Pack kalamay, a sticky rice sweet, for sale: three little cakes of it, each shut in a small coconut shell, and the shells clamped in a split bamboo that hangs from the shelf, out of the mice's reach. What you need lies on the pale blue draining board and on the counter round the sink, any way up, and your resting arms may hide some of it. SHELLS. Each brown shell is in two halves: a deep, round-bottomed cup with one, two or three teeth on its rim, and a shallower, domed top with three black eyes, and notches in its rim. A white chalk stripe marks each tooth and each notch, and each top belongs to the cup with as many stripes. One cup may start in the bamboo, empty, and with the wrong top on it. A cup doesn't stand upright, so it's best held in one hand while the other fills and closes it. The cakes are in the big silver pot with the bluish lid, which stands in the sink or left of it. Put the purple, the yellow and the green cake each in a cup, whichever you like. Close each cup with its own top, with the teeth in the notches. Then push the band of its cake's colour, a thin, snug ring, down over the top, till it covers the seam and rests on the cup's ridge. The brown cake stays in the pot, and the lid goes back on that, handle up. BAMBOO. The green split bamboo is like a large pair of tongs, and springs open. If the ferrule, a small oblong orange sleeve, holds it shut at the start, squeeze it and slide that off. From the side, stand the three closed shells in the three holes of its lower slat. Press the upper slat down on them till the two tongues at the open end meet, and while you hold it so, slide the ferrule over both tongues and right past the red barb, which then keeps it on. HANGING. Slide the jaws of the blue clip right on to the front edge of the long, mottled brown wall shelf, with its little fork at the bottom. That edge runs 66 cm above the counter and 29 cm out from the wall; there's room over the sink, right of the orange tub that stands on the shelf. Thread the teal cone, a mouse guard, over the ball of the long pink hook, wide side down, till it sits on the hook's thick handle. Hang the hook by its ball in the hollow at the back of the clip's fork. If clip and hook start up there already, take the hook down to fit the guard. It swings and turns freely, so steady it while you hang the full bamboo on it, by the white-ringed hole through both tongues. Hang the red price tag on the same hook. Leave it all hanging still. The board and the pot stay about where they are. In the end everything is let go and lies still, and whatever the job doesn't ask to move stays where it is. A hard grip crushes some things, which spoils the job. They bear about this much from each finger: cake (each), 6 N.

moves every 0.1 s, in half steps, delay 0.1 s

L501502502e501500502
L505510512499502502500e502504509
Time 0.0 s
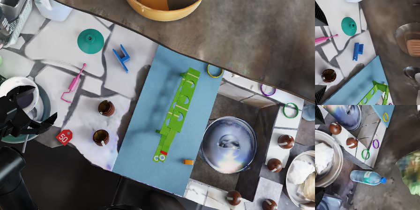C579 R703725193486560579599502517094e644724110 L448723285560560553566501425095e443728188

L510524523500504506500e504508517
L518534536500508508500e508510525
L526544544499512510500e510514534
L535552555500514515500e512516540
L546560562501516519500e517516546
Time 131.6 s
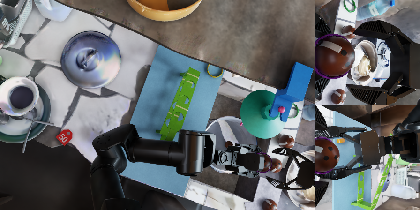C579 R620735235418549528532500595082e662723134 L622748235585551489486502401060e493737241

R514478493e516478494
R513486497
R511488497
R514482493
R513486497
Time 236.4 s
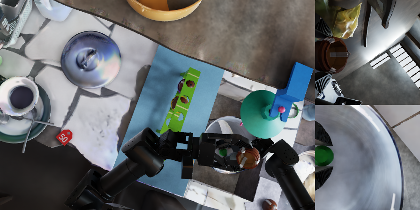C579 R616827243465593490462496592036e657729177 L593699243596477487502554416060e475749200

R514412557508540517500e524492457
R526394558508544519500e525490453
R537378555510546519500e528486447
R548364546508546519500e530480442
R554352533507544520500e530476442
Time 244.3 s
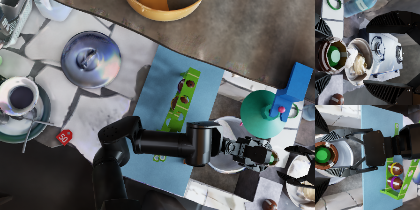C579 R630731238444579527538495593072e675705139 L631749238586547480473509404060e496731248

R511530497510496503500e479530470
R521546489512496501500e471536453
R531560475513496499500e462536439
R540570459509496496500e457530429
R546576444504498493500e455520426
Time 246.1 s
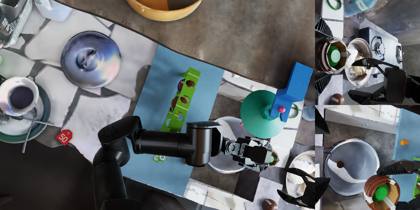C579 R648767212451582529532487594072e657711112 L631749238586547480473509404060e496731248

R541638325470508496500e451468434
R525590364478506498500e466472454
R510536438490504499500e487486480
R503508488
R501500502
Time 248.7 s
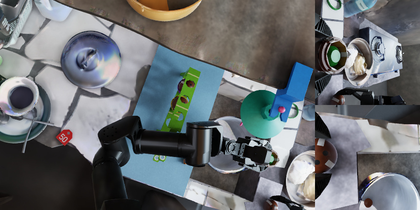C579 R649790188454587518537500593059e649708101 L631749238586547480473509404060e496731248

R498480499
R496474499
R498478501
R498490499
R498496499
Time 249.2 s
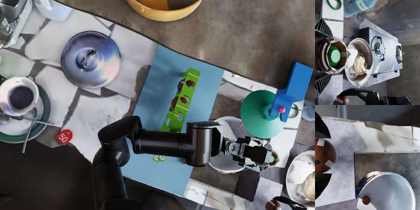C579 R649786188454587519537500593059e648707101 L631749238586547480473509404060e496731248

hold
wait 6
R498490516504502501490e499506502
R496460557512504503490e503520513
R491418607521506506490e506540531
R482378640529506508490e511554544
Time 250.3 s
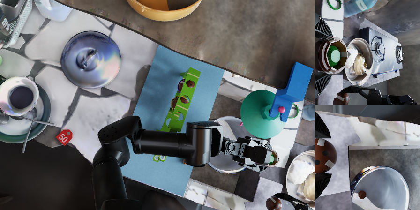C579 R648778198452584525540495592059e649711104 L631749238586547480473509404060e496731248

R471350643533504509490e515556555
R461340626535500509490e515554560
R456348596531498508490e513546559
R461376564523496506490e512534551
R474420537515496504490e509520536
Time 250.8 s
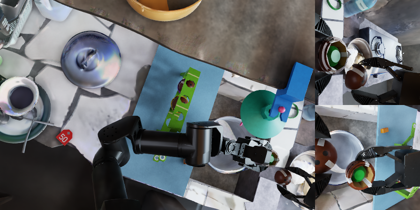C579 R638742225445571545542477588059e652722115 L631749238586547480473509404060e496731248

R490466516508498502490e502508515
R498492506
hold
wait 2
R497496505e503500505
R489490520497502505490e517500521
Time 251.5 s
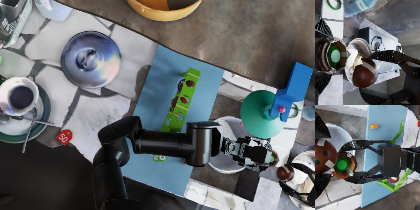C579 R637738227444569546542475587059e654723121 L631749238586547480473509404060e496731248

R476482537494504509490e535496542
R469476546489504510490e545490557
R466478543483504508490e553484567
R471482538481506503490e552474569
R478490527480508499490e550468563
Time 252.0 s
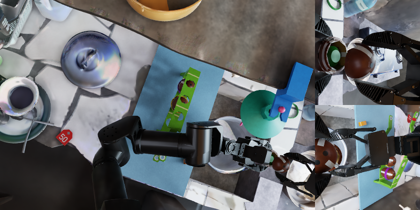C579 R630734237441570540548490587059e663720132 L631749238586547480473509404060e496731248

R490496516480510497490e541466550
R497498505483508495490e532470537
R499498502491506496490e519480522
Re508490508
hold
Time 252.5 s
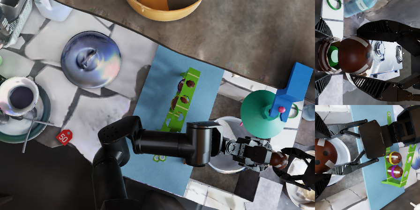C579 R629733239445576535554500584059e670715141 L631749238586547480473509404060e496731248

hold
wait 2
R499512502
R497522503
R496524501
R498520501
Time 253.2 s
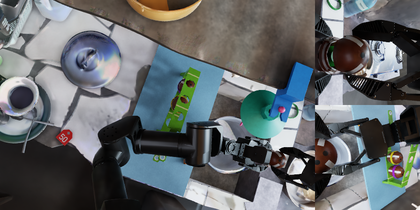C579 R628736239445576536554499584059e670715140 L631749238586547480473509404060e496731248

R498516501
R498514499
R500512500
R499512502
R499508502498500501516
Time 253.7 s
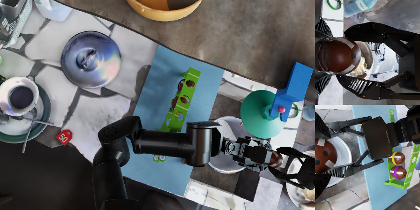C579 R628739239445576536554499584059e669716140 L631749238586547480473509404060e496731248

R500506500498500501516
R502502501500500500514
R502502501500500500506
hold
hold
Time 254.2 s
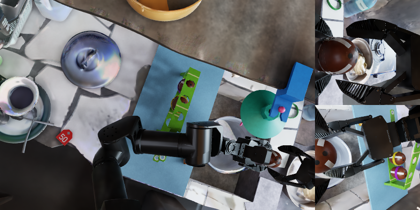C579 R628740239445576535553500585074e669716140 L631749238586547480473509404060e496731248

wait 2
R505488497500500500508
R508478494500500500508
R507482496500500500507
R505480497
R507474496
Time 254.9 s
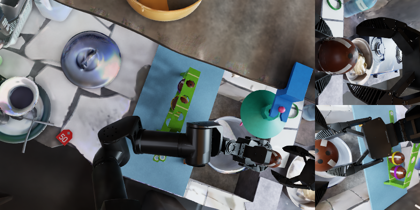C579 R629737238444576534553501585082e670715140 L631749238586547480473509404060e496731248

R507480498
R507480496
R506476493
R507482498
R501492498
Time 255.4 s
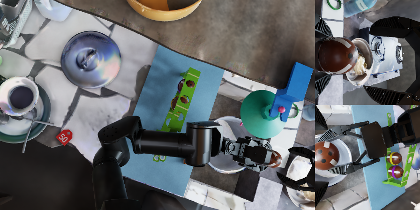C579 R631732237445576535553500585082e671714140 L631749238586547480473509404060e496731248

hold
hold
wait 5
R534512521501516504500e495508497
R598536550501548511500e482526491
R619550550499556512500e478532490
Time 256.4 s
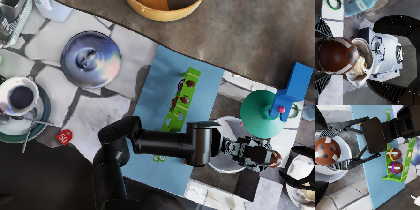C579 R639734242448574544565501576082e670714140 L631749238586547480473509404060e496731248

R567532522496530507500e487516495
R517508505499508502500
hold
hold
hold
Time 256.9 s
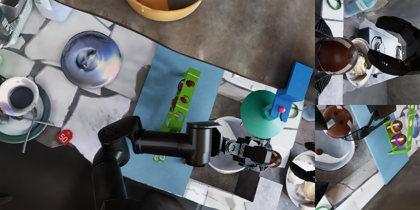C579 R648738245452573549574504567082e667719139 L631749238586547480473509404060e496731248

hold
R516506517504506501500e497508505
R557520552512524503500e481532516
R607548590517548505500e460562533
R636582612519564507500e441582553
R636620614514570508500e424588571
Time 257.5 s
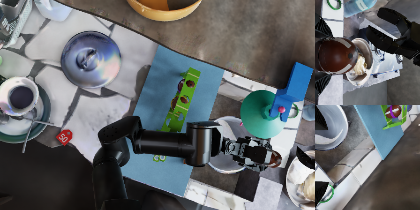C579 R668746261470565570591498541082e660728146 L631749238586547480473509404060e496731248

R612652603508566508500e412584585
R565666591500556508500e408568592
R521658578493546504500e415548589
R486624562491530502500e431530575
R479574540493514502500e457514547
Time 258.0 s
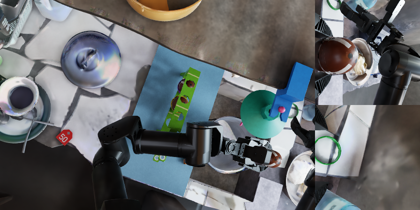C579 R684784283505565576600499494082e641743163 L631749238586547480473509404060e496731248

R490530516498506501500e484504521
R501504504
hold
hold
hold
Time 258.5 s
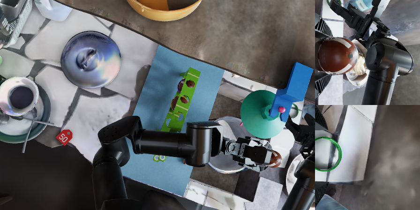C579 R683787285507565575600500492082e637745168 L631749238586547480473509404060e496731248

R498508508
R496518514
R495522519
R497520518
R501512513e514492508
R501510513e517490505
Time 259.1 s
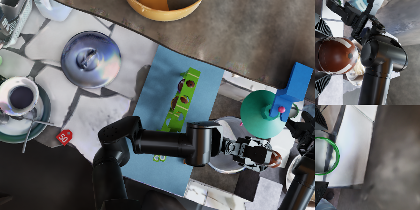C579 R681791289506565576600501492082e637744171 L631749238586547480473509404060e496731248

R505510512
R500512515
R502508509498500499460
R499502504500500500460
R502500501500500500460
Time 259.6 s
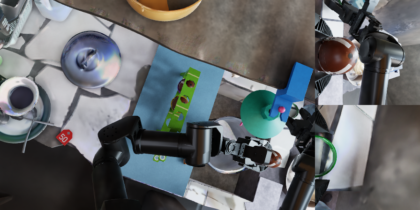C579 R682793291506565575600500492067e639743172 L631749238586547480473509404060e496731248

R501502498500500500460
R501502498500500500460
R502502499500500500460
R501492496
R500482494
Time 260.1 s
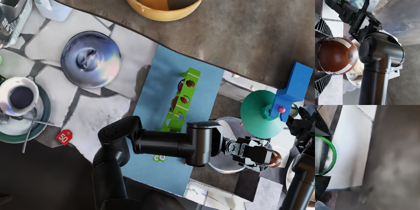C579 R682793291506565575600500492067e639743171 L631749238586547480473509404060e496731248

R501474490
R499474487
R500476485e515496481
R498476485e515496481
R503486490
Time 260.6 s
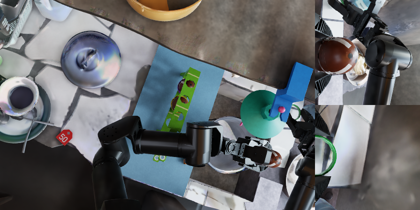C579 R682787287506565575600500492067e640743169 L631749238586547480473509404060e496731248

R499496498
hold
hold
R499490498501498502490e505498495
R494464490509490506490e516494477
R487430478516478508490e529490454
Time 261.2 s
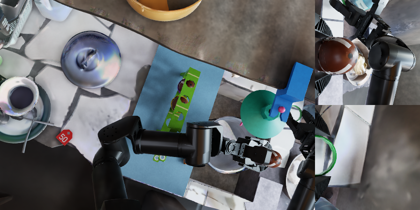C579 R680784287502564577600503495067e643742164 L631749238586547480473509404060e496731248

R474394464524468510490e540482432
R451364450529456509490e548472419
R424346433527444507490e551462414
R397344418526438505490e550452418
R376350404522432502490e549446424
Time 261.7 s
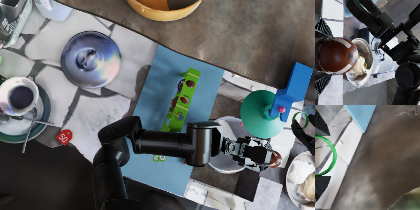C579 R663749272460542581591509540067e654735148 L631749238586547480473509404060e496731248

R368374395515432500490e544444435
R376398397509438498490e538446450
R401430412505450497490e526458463
R440462443502470499490e516474479
R477486477502488501490e504490491
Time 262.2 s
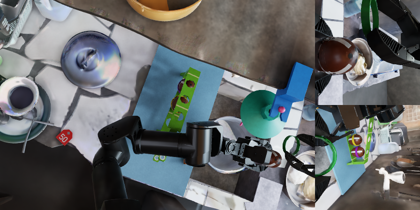C579 R636726250426537556562505579067e662724136 L631749238586547480473509404060e496731248

R495498495
hold
hold
hold
R485506479499490489490e506488491
R460516438495470472490e518466478
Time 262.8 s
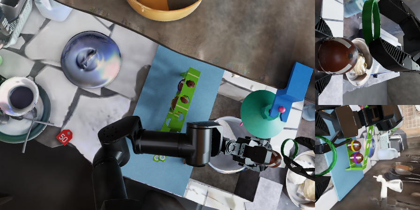C579 R634726248425538553559504581067e663722134 L631749238586547480473509404060e496731248

R453516428496464468490e521460476
R473508460498482483490e510478486
R492504490
hold
hold
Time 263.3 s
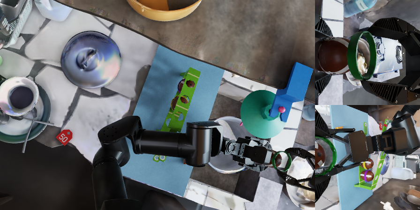C579 R628728238423550541546498589067e665717131 L631749238586547480473509404060e496731248

hold
R498512501
R495522503502500499490
R496518501
R498520501
R497526503
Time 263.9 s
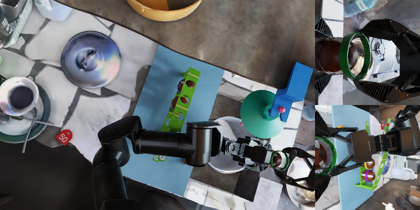C579 R628732239424550541546496589067e664718130 L631749238586547480473509404060e496731248

R496520501
R498518501
R497522503
R497524503
R498518501
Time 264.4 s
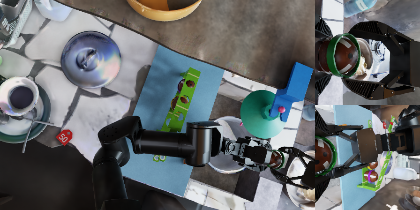C579 R627737239424550541546496589067e663720130 L631749238586547480473509404060e496731248

R498516501
R498516501
R497516503
R498518501
R499512502
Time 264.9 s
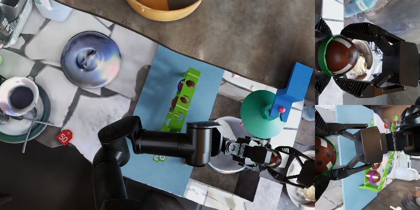C579 R626741240424550541546496589067e662720129 L631749239586547480473509404060e496731248

R500506500
R500502500500500500516
R500502500500500500516
R500502500500500500514
R500502500500500500507
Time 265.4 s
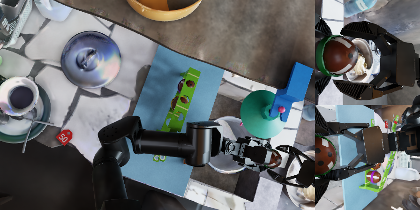C579 R626741240424550541546496589080e662721129 L631749238586547480473509404060e496731248

hold
hold
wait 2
R507490498
R512480495
R510484494
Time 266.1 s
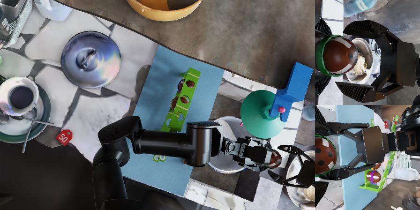C579 R627740239424550542546496589082e662720129 L631749238586547480473509404060e496731248

R508482494
R511478490
R510482494
R508482494
R510478492
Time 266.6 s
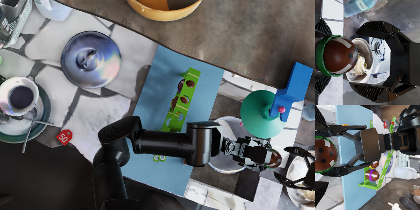C579 R630736238424550542546497589082e663719129 L631749238586547480473509404060e496731248

R508482494
R508484494
R511478490
R508482494
R502492499
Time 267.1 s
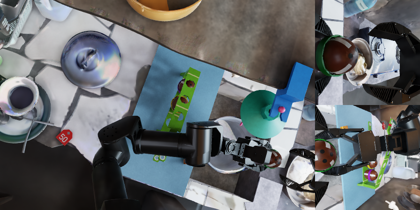C579 R632732237424550542546496589082e663718128 L631749238586547480473509404060e496731248

hold
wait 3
L499496504499500498490e496500499
L498488516495498495490e491504496
L492476537492496490490e483510487
L485466558489494485490e476514481
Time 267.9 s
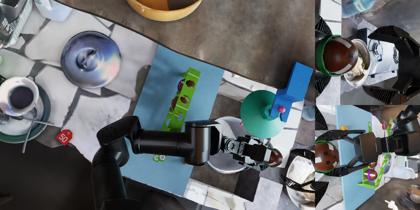C579 R632731237424550541546496589082e664718128 L630746241588543479474507404060e493732246

L474460582488490482490e467518477
L460458599489488480490e462518471
L442458613491486477490e453520465
L419462621496486476490e448520460
L397472626499486479490e443516456
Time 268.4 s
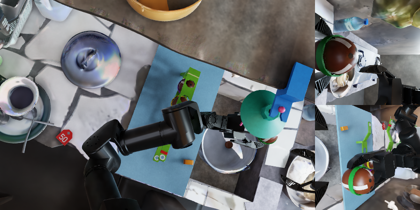C579 R632731237424550541546496589082e664718128 L619734265596523484482504402060e484736239

L375480624503484482490e441512456
L358490616507484487490e438510451
L343500602513486491490e438506451
L335508587516486496490e438500451
L330516572516488502490e440496451
